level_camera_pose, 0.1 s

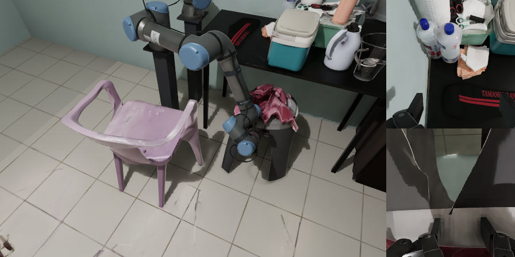R 347 1075 959, 42 41 81, -88 0 47, 48. L 335 340 1602, 47 86 -18, -42 4 -91, 87. Camera 787, -2 75 66, 100 3 0
R587769490542541581412500547048 L584585650547586482458504409087

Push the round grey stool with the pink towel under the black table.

R590769495542539582411500546048
